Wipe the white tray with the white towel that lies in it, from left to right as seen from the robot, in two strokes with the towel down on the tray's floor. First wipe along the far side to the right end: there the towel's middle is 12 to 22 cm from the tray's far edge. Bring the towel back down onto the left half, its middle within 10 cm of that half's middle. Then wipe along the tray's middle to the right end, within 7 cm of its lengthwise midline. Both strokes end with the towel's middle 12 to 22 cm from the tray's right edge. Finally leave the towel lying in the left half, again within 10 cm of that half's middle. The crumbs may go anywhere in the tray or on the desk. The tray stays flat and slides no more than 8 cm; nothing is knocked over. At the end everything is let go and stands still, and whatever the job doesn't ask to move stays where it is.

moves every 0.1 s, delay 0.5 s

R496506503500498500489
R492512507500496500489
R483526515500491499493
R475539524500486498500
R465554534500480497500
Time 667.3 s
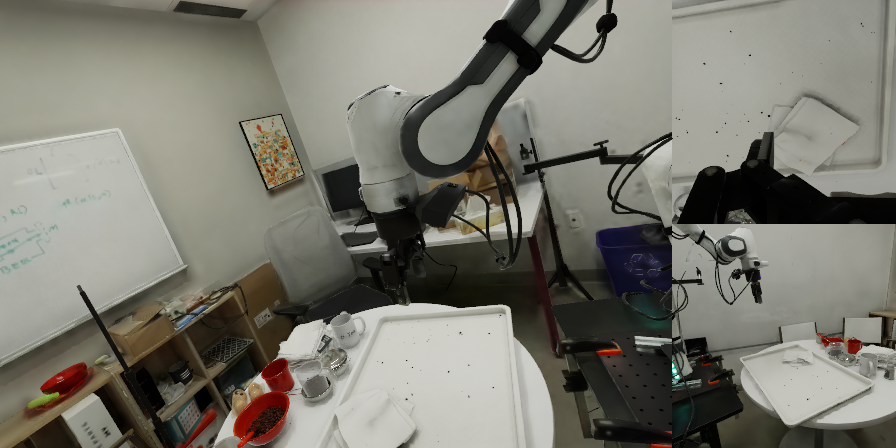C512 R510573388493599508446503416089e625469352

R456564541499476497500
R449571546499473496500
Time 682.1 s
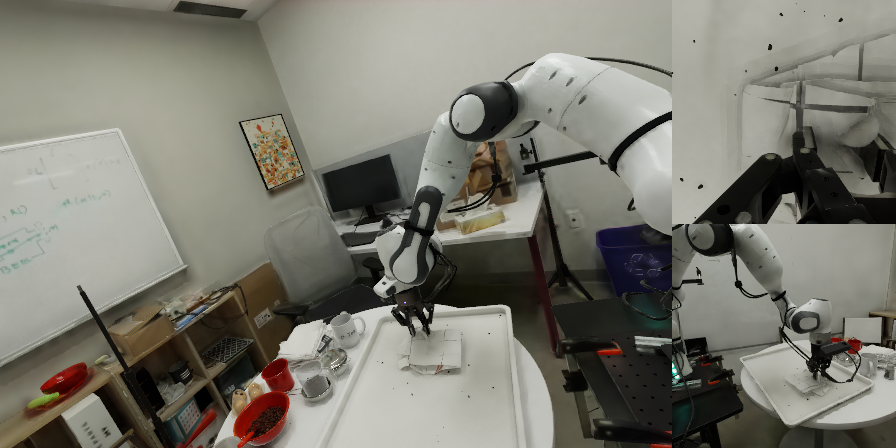C512 R512653475499600498591500459037e581511421

R474492424504503500490
R474492426504503500490
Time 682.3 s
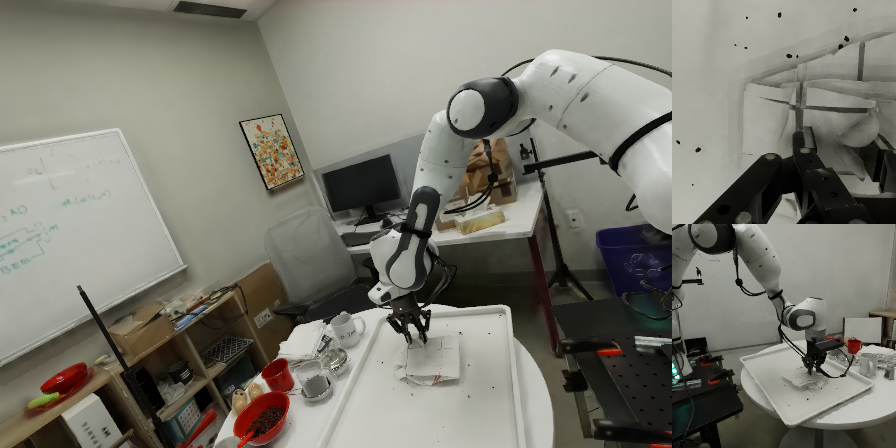C512 R506652464500600497591499459037e577508417

R476494433504502500490
R479496440504502501490
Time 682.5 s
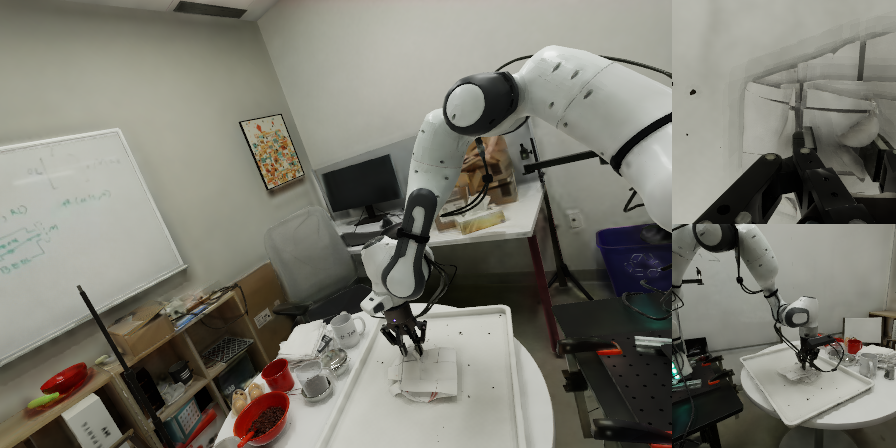C512 R500652451500600497592498460037e573506413

R484500453504502501490
R488503463504502501490
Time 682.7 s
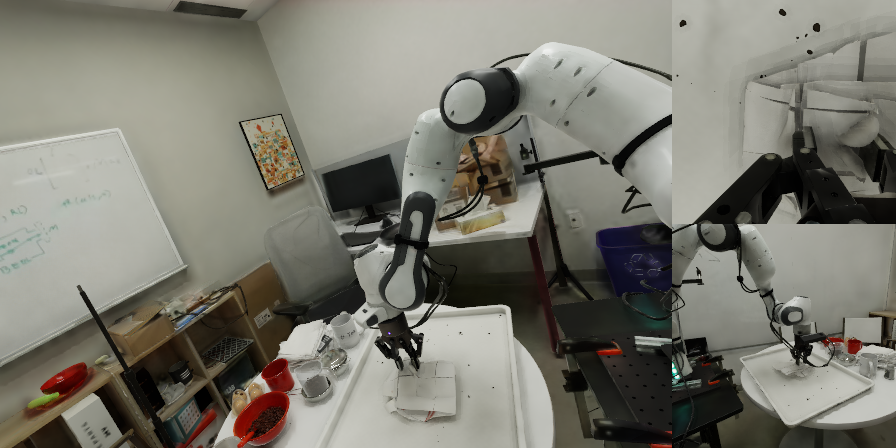C512 R496652442500600496592498460037e571505409

R493505477504502501490
R496506487504502502490
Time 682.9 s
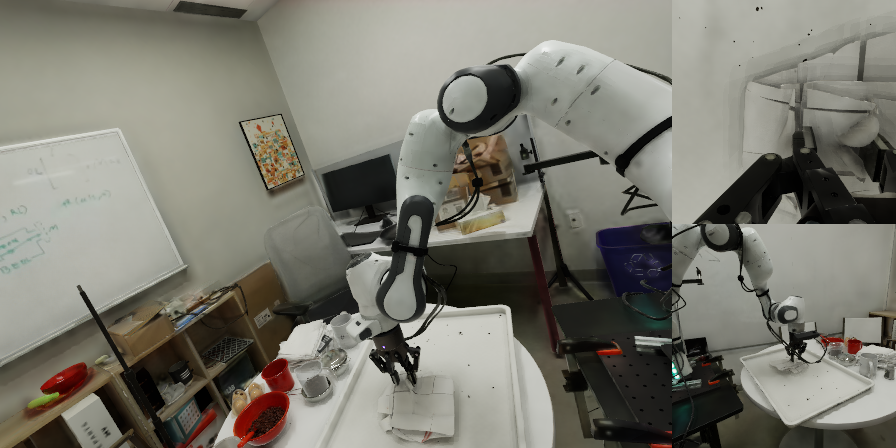C512 R489652427501600496591497459037e566504404

R499506496504501502490
R501505501504501502490
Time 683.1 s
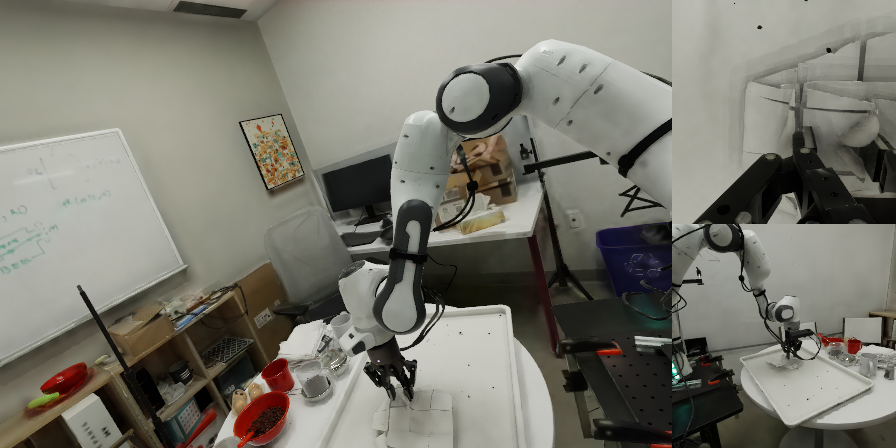C512 R485652417501600496591497459037e563504400

R502503503504501502490
R502502503504502502490
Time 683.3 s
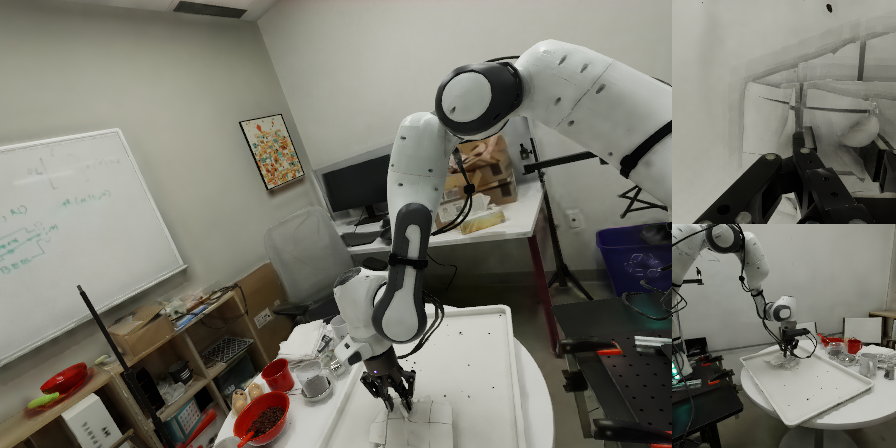C512 R483652411502600496591497459037e561504398

R501501503504501502490
R502501502504501501490
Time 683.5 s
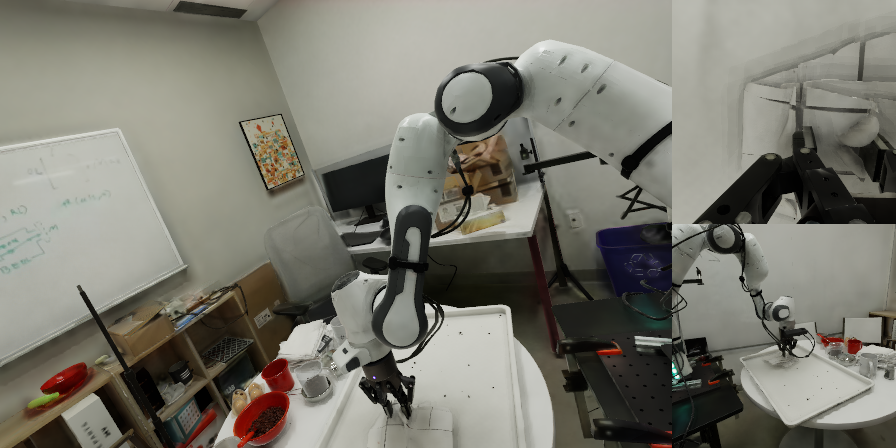C512 R482653408502600496591497459037e560504397

R502501501503501501490
hold
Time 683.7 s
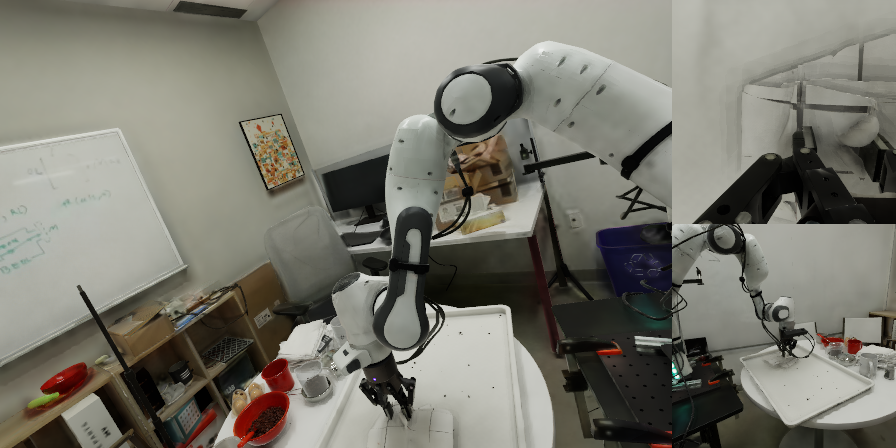C512 R482653407502600496591497459037e560504396

R501498500
R501497501
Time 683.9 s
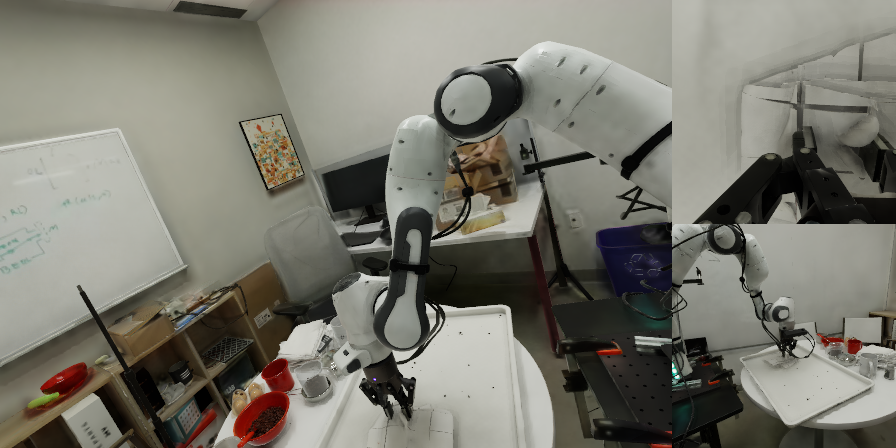C512 R482653408501600497591498459037e560504396

R501497501
R501497501
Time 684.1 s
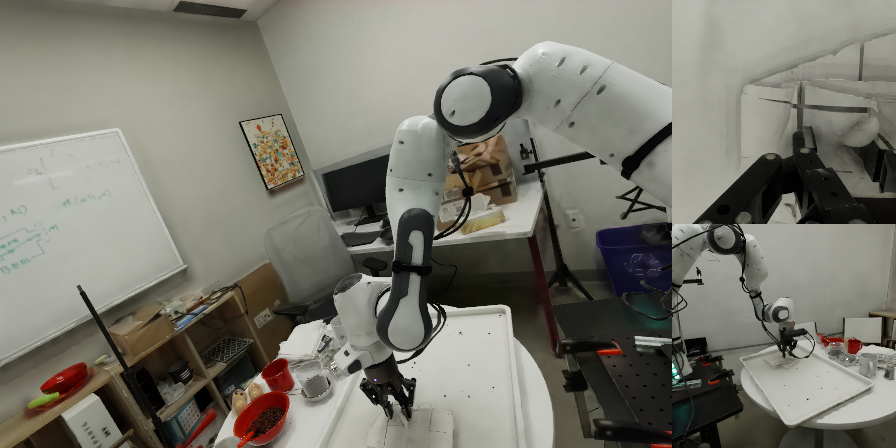C512 R482654408501600499591499458037e559504396

R501497501
R501497500
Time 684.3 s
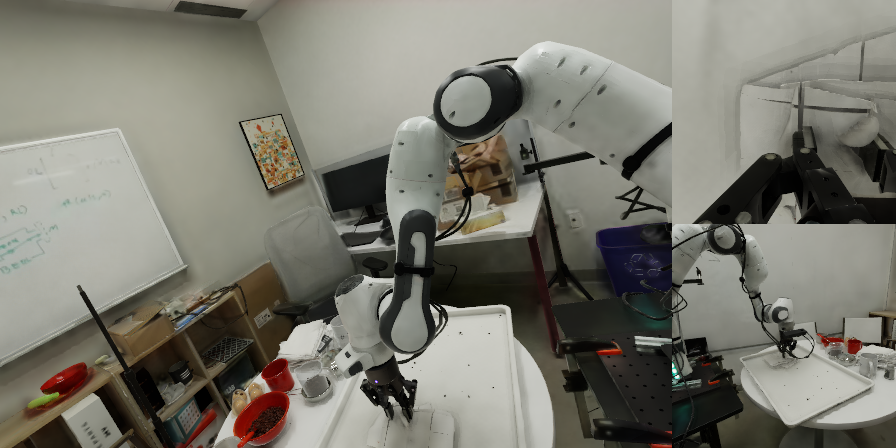C512 R482654408500600499591500458037e559504396

R502498500
hold
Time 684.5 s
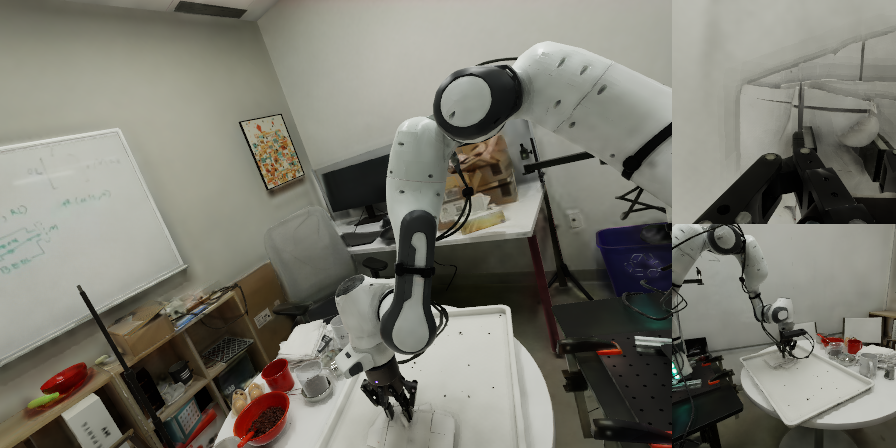C512 R482654408500600500591500458037e559504396

hold
hold
hold
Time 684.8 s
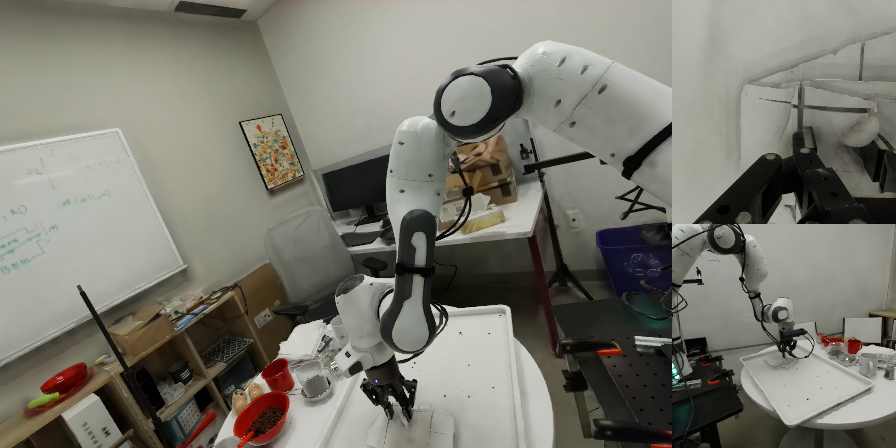C512 R482654408500600500591500458037e559504396

hold
R500499500500500500540
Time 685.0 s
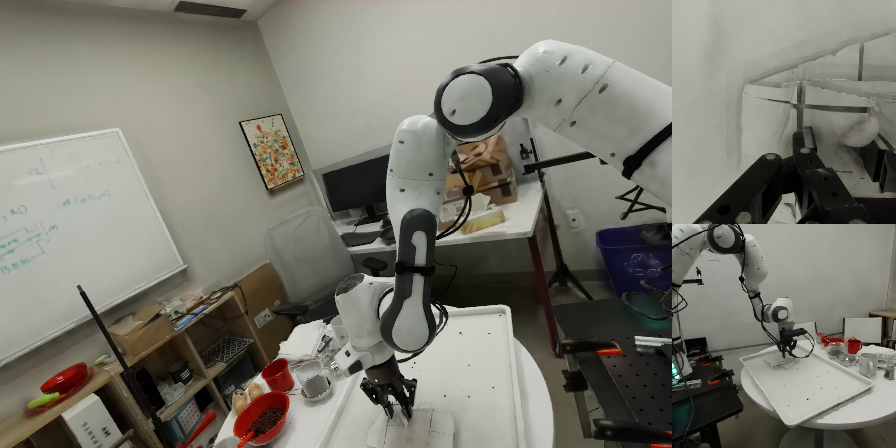C512 R482654408500600500591500458037e559504395

R500498500500500500540
R500493500500500500540
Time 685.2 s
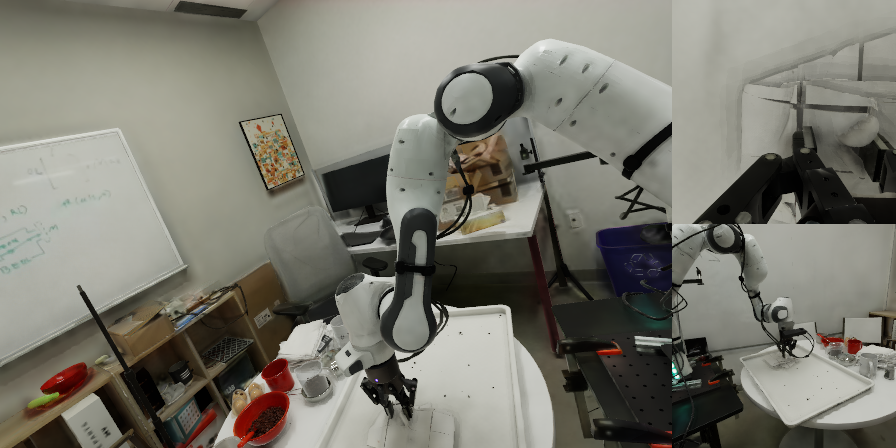C512 R482653408500600500591500458037e560504395

R500488500500500500540
R500478499500500499534
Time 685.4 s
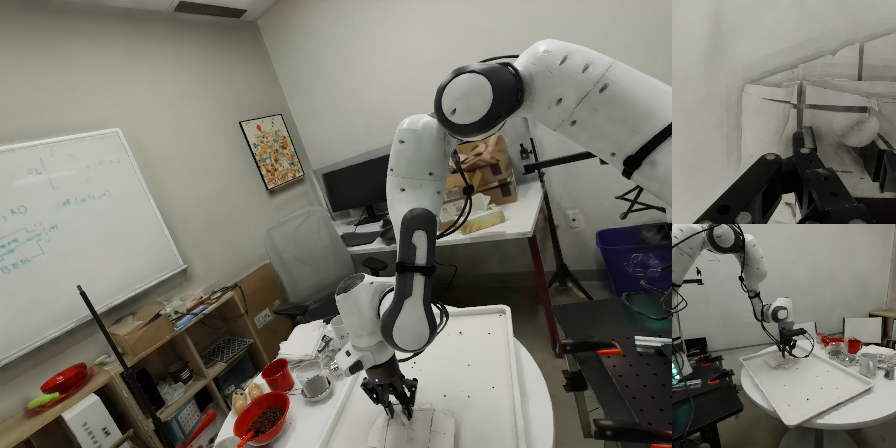C512 R482654408500600500591500458037e560504395

R501469499499500499525
R502455497499500499517
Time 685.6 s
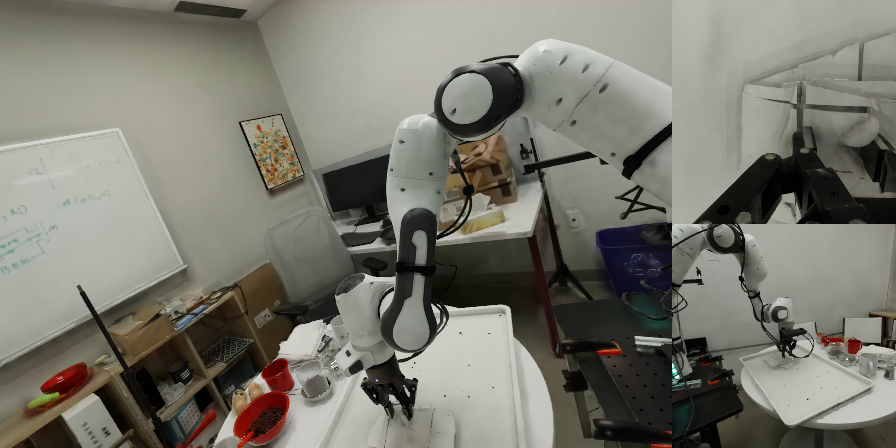C512 R482654408500600500591500458041e560503395

R503445497498501499508
R505442496
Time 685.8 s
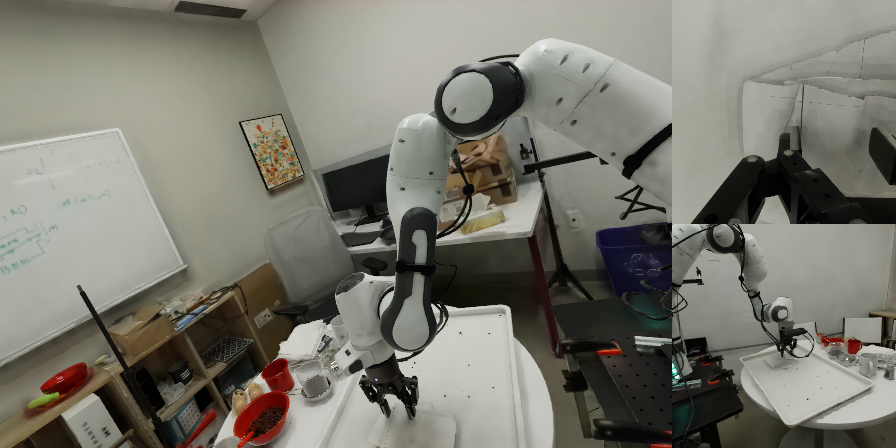C512 R482653408500600500591501458059e560503395

R506443496
R506452495497499499500
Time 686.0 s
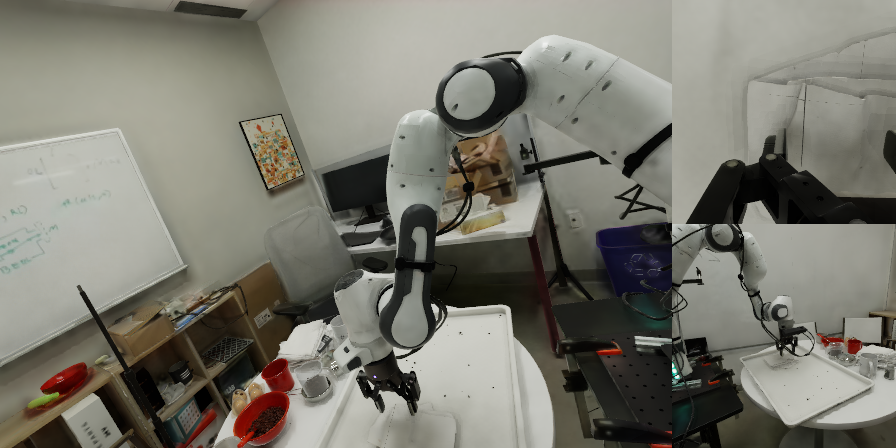C512 R482650409499600501591501458077e561501394

R506460495497498499500
R505473494497498499500
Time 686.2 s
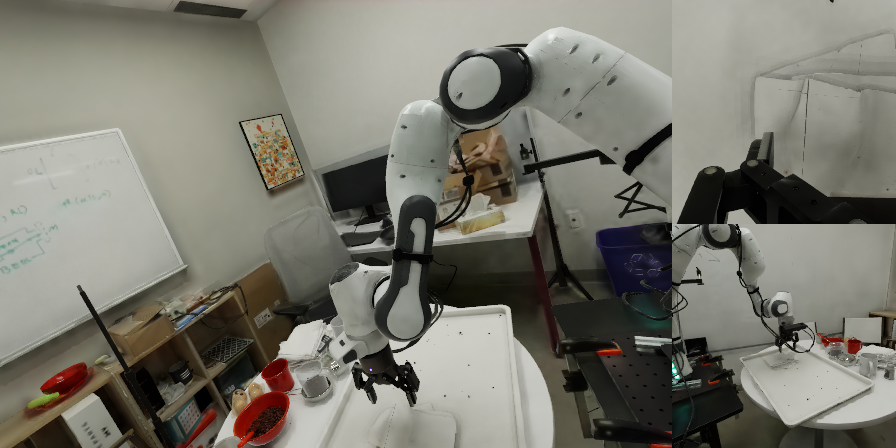C512 R481645409499600502591502458089e563498393

R504482495496498499500
R503491495496499499500
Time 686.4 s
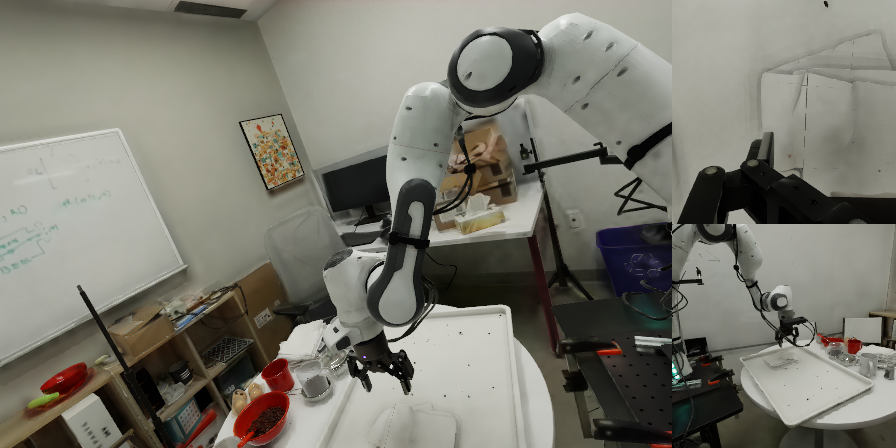C512 R481636409499600502590502457089e567494391

R502496495496499500500
R502498495496499500500
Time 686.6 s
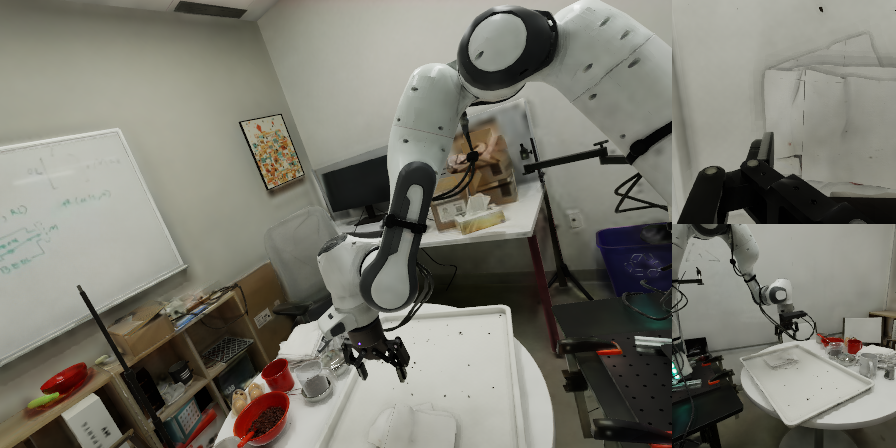C512 R481629410500600503590502456089e570490389

R501499495496498500500
R500498495496498500500
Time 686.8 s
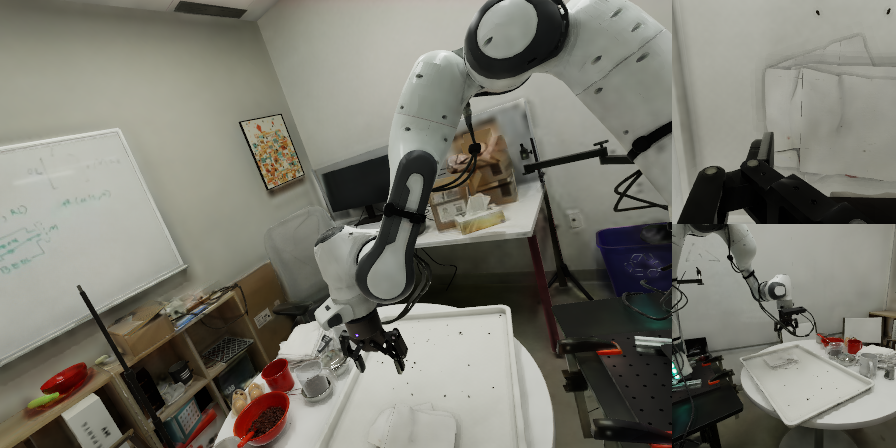C512 R481625410500600503590502457089e572488388

R499498495496498500500
R499498497497499500500
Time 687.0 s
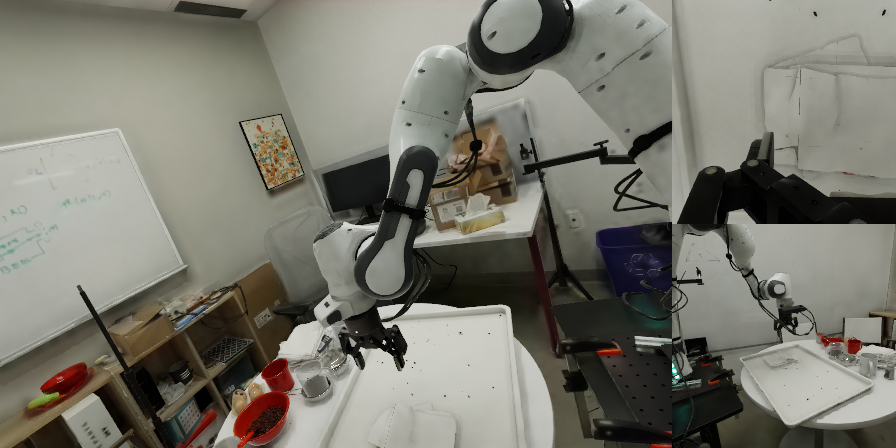C512 R482623409500600503590501456089e573486387

R500499498
hold
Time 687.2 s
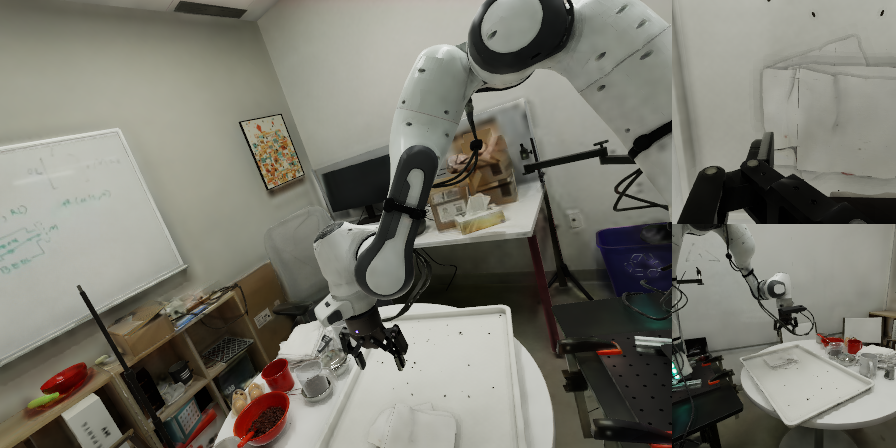C512 R482623409500600503590501456089e574486387

hold
hold
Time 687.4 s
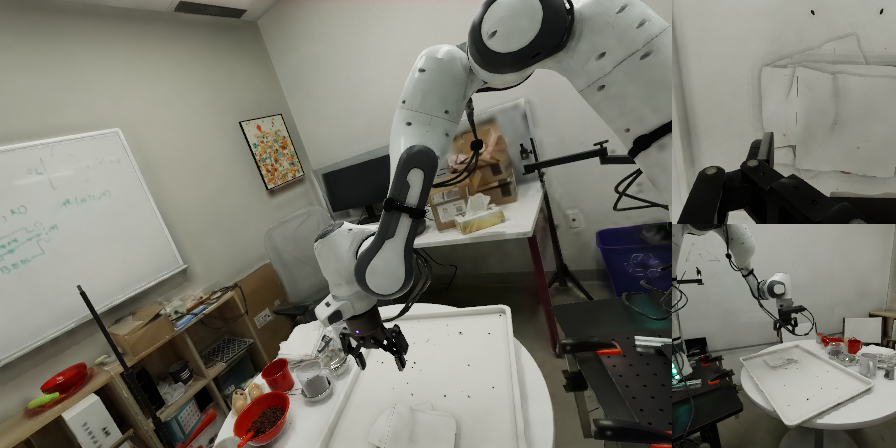C512 R482623409500600503590501457089e574486387

hold
hold
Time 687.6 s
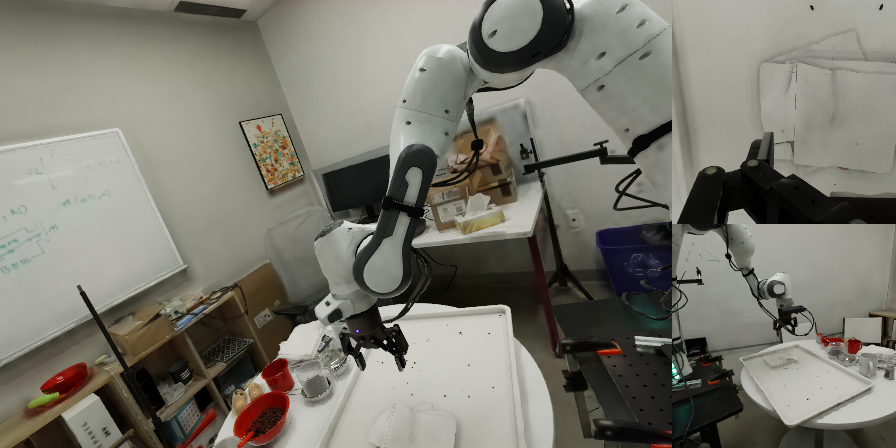C512 R482623408500600501590500457089e574486387

hold
hold
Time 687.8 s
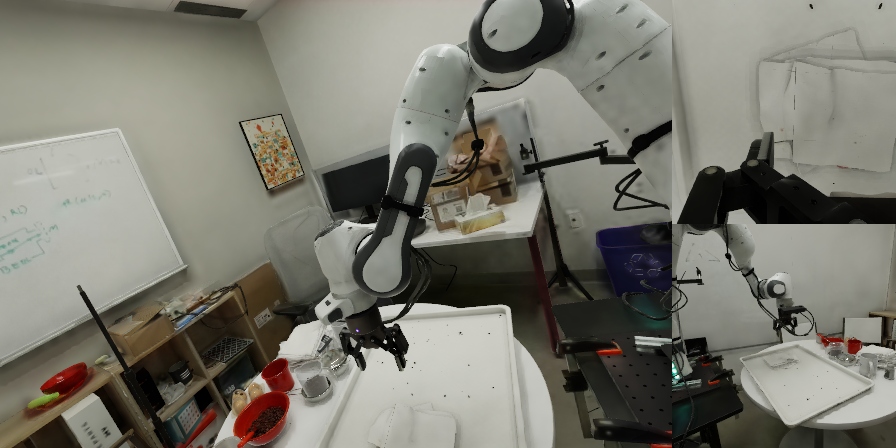C512 R483623408500600500591500458089e574486388

hold
hold
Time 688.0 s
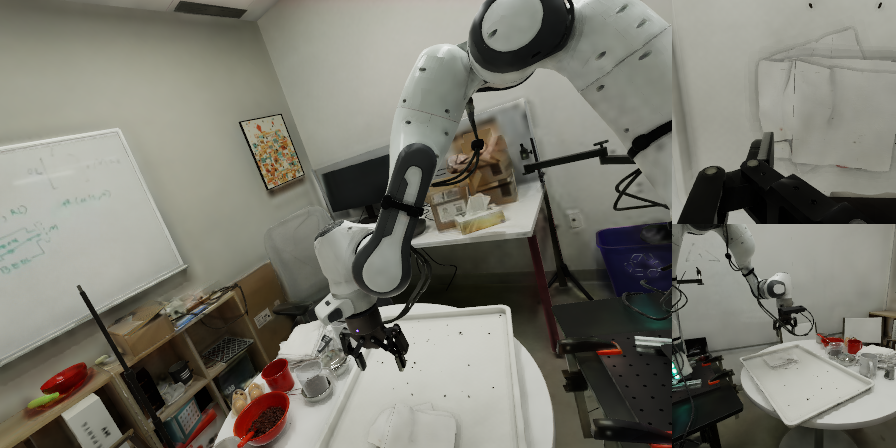C512 R483623408500600500591500458089e574486388

hold
hold
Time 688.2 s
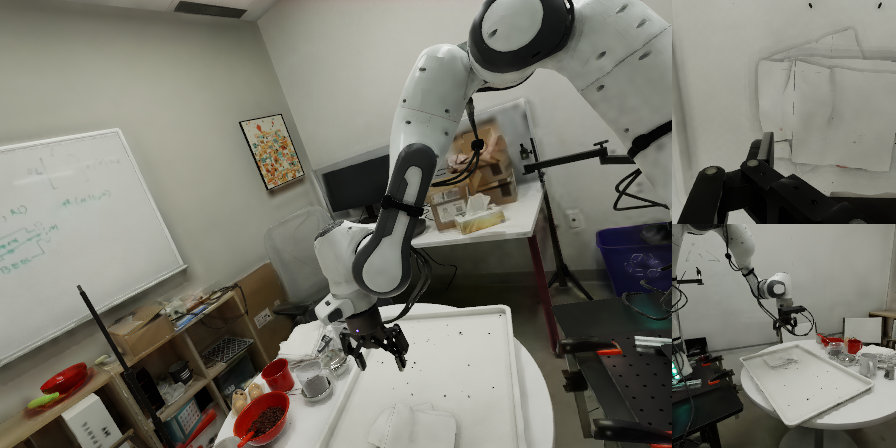C512 R483623408500600500591500458089e574486388

hold
hold
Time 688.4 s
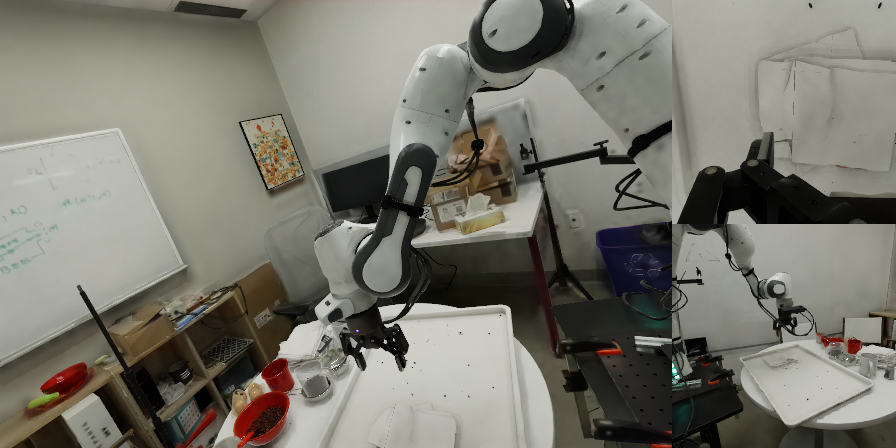C512 R483623408500600500591500458089e574486388

hold
hold
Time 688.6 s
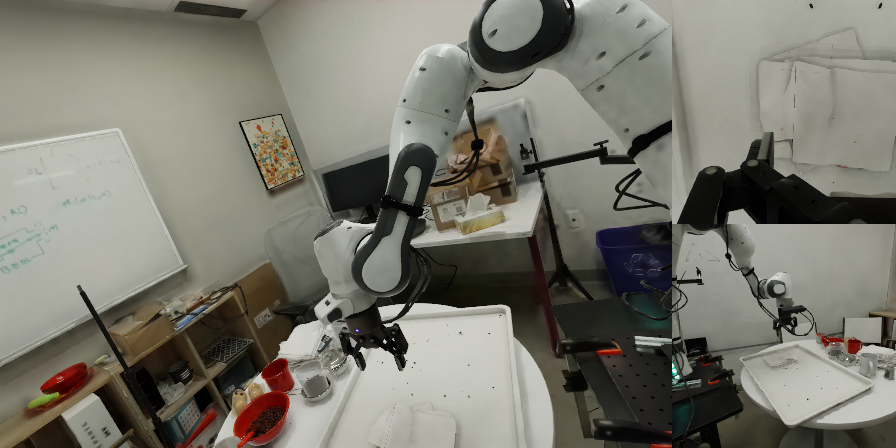C512 R482622408500600500591500458089e574486388

done
